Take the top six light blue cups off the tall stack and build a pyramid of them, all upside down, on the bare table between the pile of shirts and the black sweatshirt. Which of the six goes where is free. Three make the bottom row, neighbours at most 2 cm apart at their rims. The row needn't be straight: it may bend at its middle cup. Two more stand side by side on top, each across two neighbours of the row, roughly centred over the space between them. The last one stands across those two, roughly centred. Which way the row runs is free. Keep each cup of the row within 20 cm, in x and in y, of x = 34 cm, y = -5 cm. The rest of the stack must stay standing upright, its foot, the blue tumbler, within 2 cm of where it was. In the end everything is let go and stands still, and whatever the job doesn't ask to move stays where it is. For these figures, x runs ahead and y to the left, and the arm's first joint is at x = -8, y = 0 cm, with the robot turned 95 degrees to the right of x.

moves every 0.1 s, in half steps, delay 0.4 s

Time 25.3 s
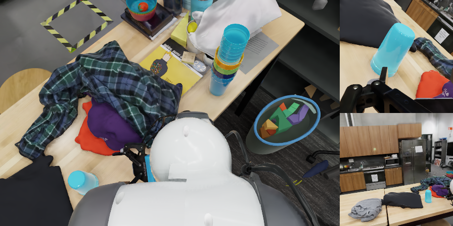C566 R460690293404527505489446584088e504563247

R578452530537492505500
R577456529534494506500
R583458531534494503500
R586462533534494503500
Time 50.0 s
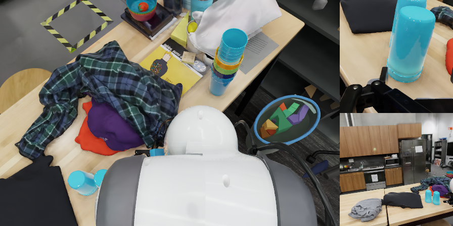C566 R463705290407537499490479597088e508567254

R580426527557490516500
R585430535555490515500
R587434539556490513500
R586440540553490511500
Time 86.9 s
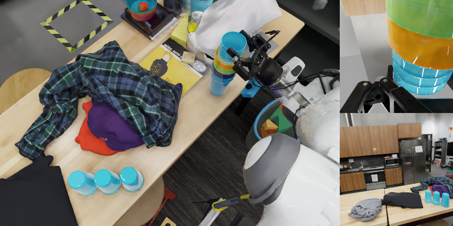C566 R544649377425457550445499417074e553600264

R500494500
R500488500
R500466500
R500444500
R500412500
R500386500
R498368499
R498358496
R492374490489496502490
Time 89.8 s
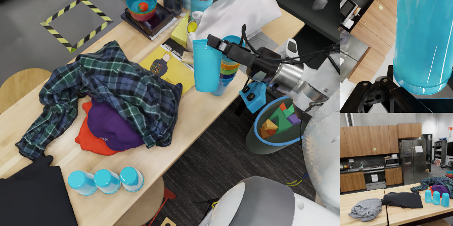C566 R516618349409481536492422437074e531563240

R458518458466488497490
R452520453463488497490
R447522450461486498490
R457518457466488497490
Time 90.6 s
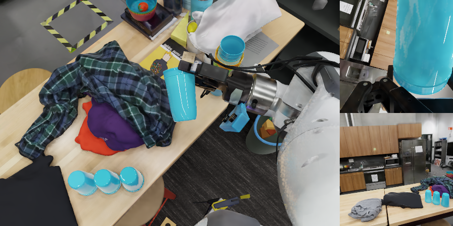C566 R499626335405491529500404471074e522558233

R446526452460490495490
R454522457464490496490
R449524454462490496490
R444528453460490495490
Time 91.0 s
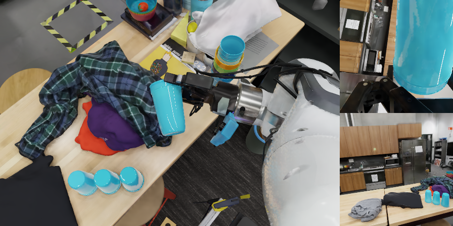C566 R492631328403496526501401488074e518556230

R450524460464490496490
R447526457463490495490
R443528455458490494490
R452524461464492493490
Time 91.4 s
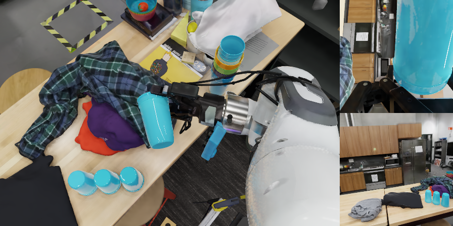C566 R483637320402501522501400509074e514554227

R447526460462492492490
R442530457459492492490
R452524463464494493490
R447528460462494492490
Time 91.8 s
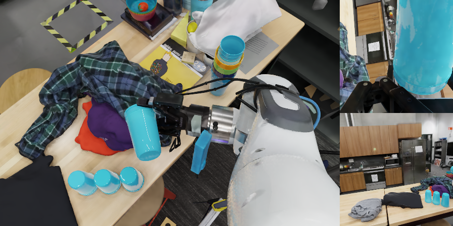C566 R475643314402507518499404528074e511553224

R446530459459494492490
R453522469466496494490
R449526468461496493490
R446530469459498492490
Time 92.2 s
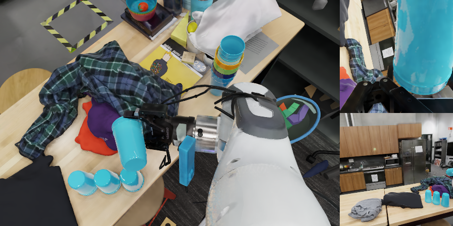C566 R467650307402513514495411545074e508553222

R455522477466498494490
R448526477464500493490
R444530475459502492490
R453520483466502494490
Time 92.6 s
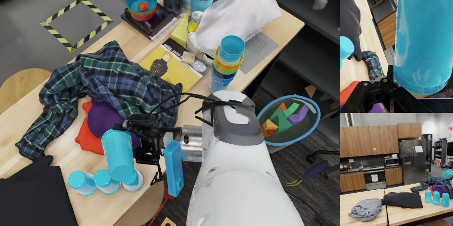C566 R461656301402518509491420560074e506552220

R450524481461502493490
R446530481458504491490
R442538478452506490490
R436544477450506488490
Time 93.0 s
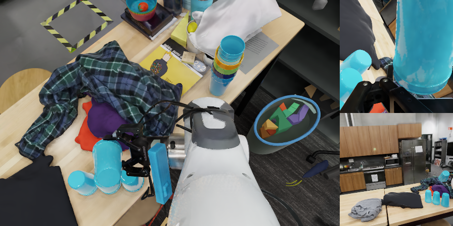C566 R454663295403523505488433573074e505552220

R438546478447508489490
R440548482447510489490
R445550490446510488490
R448552495446512488490
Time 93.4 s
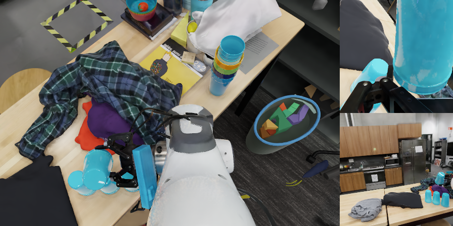C566 R446671289405532501486455588073e502552220

R452552500451512491490
R458548506457512493490
R465534513469508496490
R468530519477506499490
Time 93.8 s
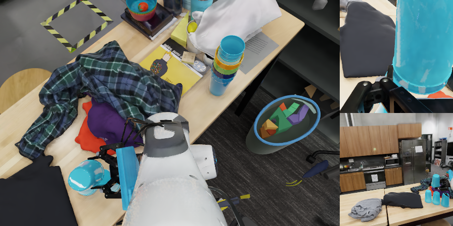C566 R441680284408540497489480597073e501553222

R471524526484504502490
R470522528486504503490
R470516528491502503490
R471514529492502504490
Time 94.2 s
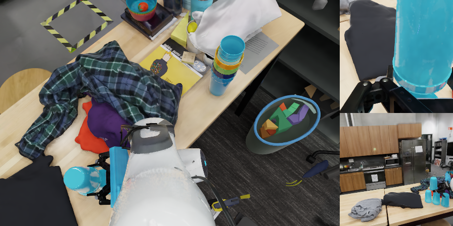C566 R439687282410544495492494600073e501554226

R471512529495500504490
R473514530497500505490
R474510528498500506490
R474508528498500506490
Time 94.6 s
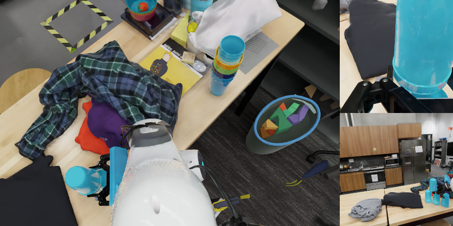C566 R439691281411545495494499600073e501555231

R474508528
R477506528
R477504528501498506490
R477500528503498507490
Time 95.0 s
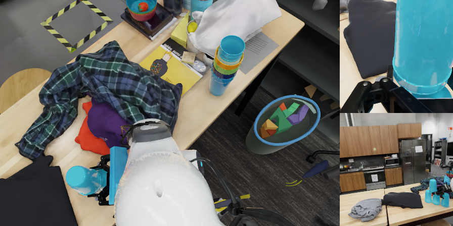C566 R438693281411545495494501600073e502556233

R477498528503498507490
R477496528504498505490
R477496528504500505490
R482498524
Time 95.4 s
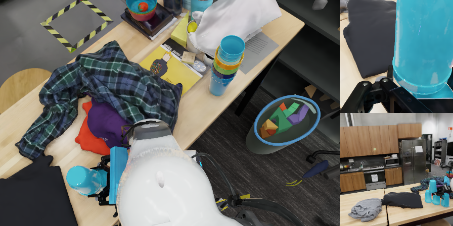C566 R438694282411544494494502600073e502557235

R487500516
R494502508
hold
hold
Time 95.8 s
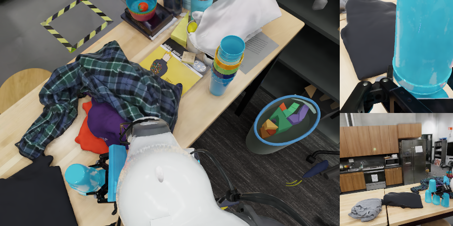C566 R436693284410543495494500600073e502557237

R504498498
R502496497
R502496497
R501496496
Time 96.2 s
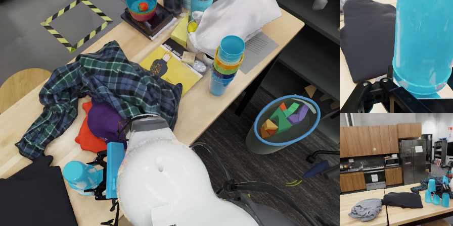C566 R435694285410542495494500600073e502558239

R502496497
R502496497
R502496497
R502496497
R502496497
R501496496
R501496496
R501496496
R499498497
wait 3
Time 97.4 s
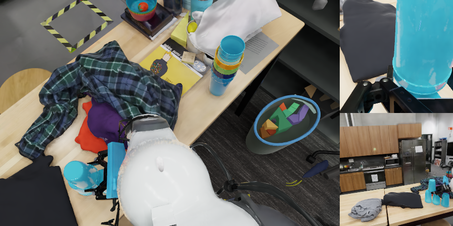C566 R435694285410543495494500600073e502558238

hold
R500500500497500501515
R500500500497500501515
R500500500497500501515
R500500500497500501509
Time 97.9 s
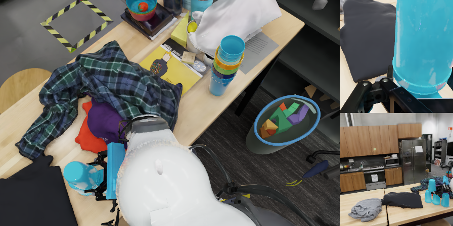C566 R435694285410543495494500600073e502558238

hold
hold
hold
hold
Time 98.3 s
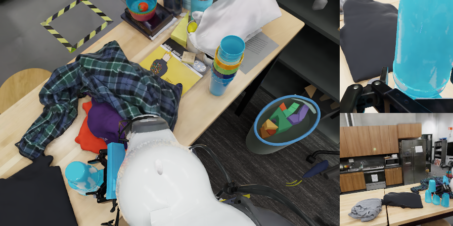C566 R435694285410543495494500600088e502558238

hold
hold
hold
R509494501
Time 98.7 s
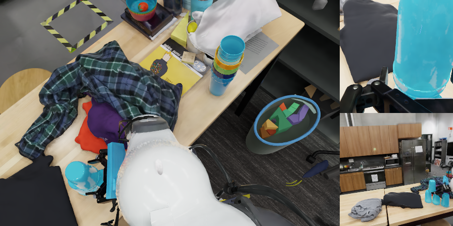C566 R435694285410542495495500600088e502558238

R518490502
R538476504502498501500
R556462506504498501500
R569450508514496504500
R578444506521496504500
R574448504532492509500
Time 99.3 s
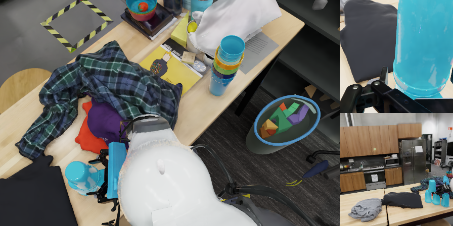C566 R438693285409542494494501600088e503557236

R570452503543490512500
R568460507550488514500
R568466509555488515500
R575470517556490513500
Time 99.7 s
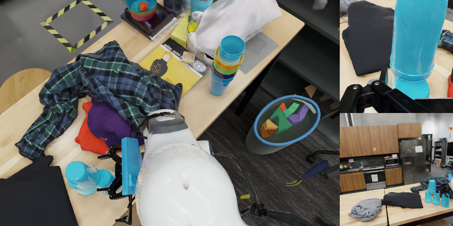C566 R448685288408539495491492599088e505556233

R581470523558490514500
R585472530558492514500
R589472540558492514500
R566484534542494509500
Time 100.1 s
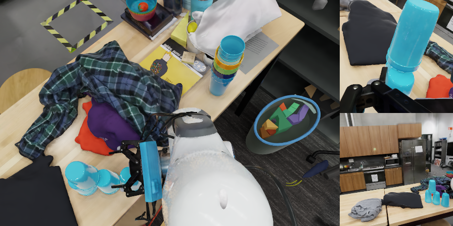C566 R457681289406533499488470595088e508555230

R567490537542494509500
R568494538544494510500
R561496535538494508500
R572498540539496509500
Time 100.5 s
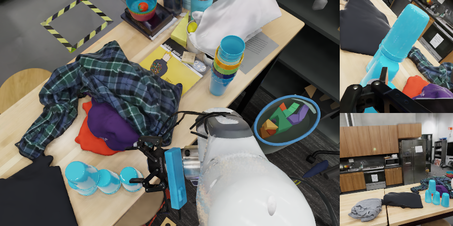C566 R469675292404527504489447584088e512555230

R579496543542496509500
R570498539539496507500
R577498544541498508500
R580498546543498507500
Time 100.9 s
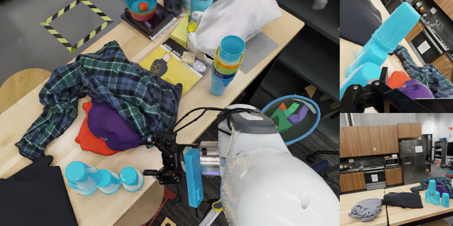C566 R478672296403523507490433573088e516556233

R573500542541498508500
R578502545542498506500
R583502548544498505500
R574504544540498505500
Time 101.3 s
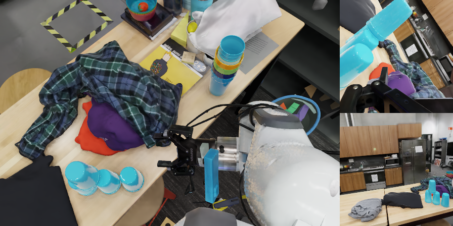C566 R489670302402517512493419558088e522559237

R579504548542500506500
R582506550546500507500
R574508544543500504500
R579508548543502504500
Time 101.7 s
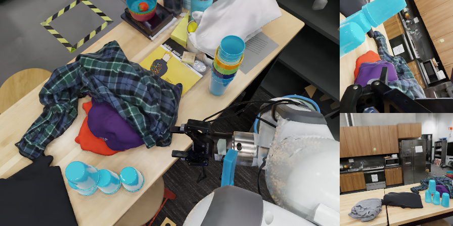C566 R500668307402512515495409542088e527562241

R582506550545502504500
R573506546541502503500
R576506553544504503500
R579506558548506503500
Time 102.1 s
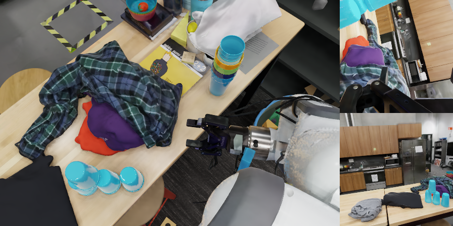C566 R510666313402507519498403525088e533566244

R568508553543506504500
R574508559545510504500
R578508564550512504500
R564508555543510504500
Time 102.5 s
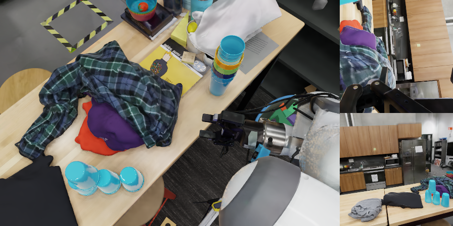C566 R520665318402503521498400507088e538571247

R570506561545510504500
R574506566551512503500
R581504573557514502500
R583506577562516500500
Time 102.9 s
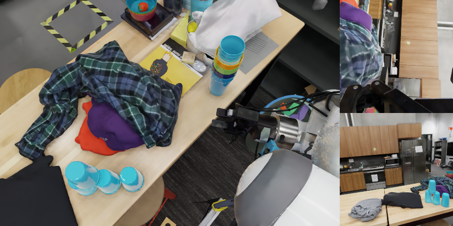C566 R528664323403499525499400491088e543575250

R582506576562518500500
R579508576562520500500
R573508575563520499500
R569508573563520499500
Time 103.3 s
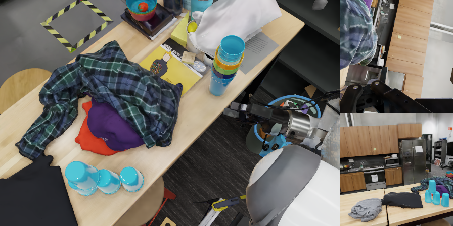C566 R539663332405493530497406467088e549582253

R563508571563522499500
R561508571564522497500
R556508568563524496500
R552508566563526496500
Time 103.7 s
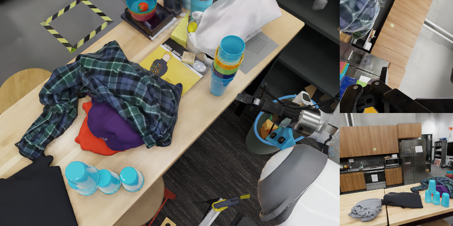C566 R548662339407487535492416447088e554589254

R546508564561526495500
R543506562561528495500
R538506562560528492500
R535506559560530492500
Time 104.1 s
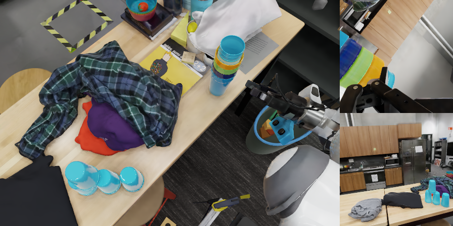C566 R554662348410479539484433428088e558596256

R529508558559532491500
R524508557557534490500
R521510545543528493500
R517512543540528493500
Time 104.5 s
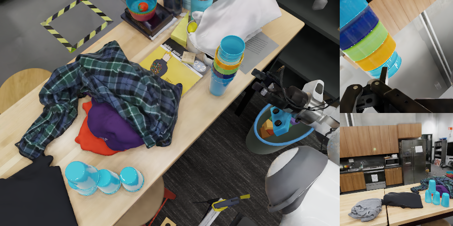C566 R558661355415471543471456415088e561602258

R516512542539528492500
R516512542537528491500
R517512535529522493500
R516512534528522494500
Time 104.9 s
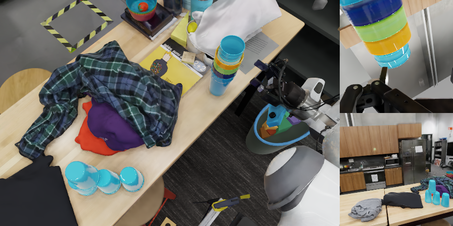C566 R558660360418465545462474411088e561606259

R514512536528524494500
R512512537528526494500
R513514535526524493500
R512514532523522494500
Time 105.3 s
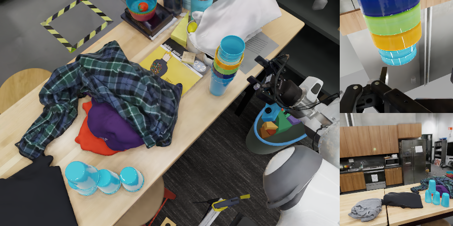C566 R558660362420462546455486412088e561607259

R514514526518518495500
R515514524514516497500
R516516523511514498500
R516516523508514498500
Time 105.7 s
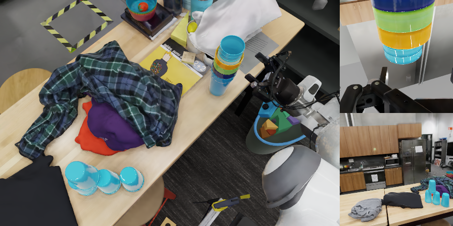C566 R557660364422459548450495413088e561608260

R514516522508512498500
R514514522508512498500
R513512516507510500500
R512510511504506501500
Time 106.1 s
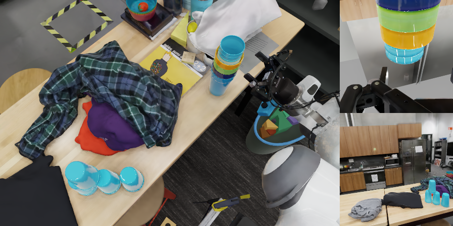C566 R557660364422459548449496414088e562609260

R508506506
R503502502
hold
R497496501
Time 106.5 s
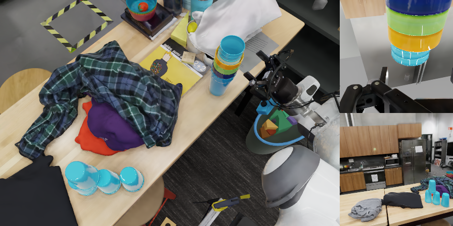C566 R559661367424458550445499416088e562610260

R497496501
hold
hold
hold
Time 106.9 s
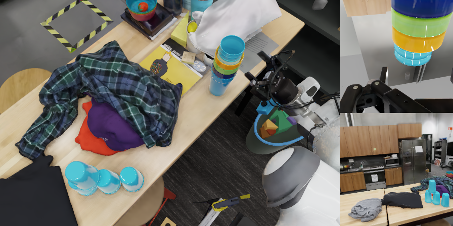C566 R559662367425457550444500417088e563612260

hold
hold
hold
hold
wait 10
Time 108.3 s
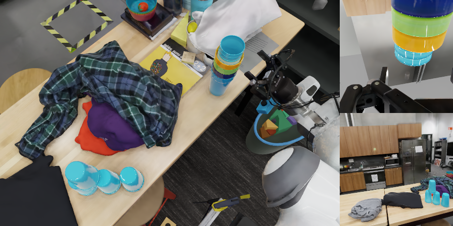C566 R559661367425458550445499417088e562611260

R498502496
R498502496
hold
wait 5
R491496506
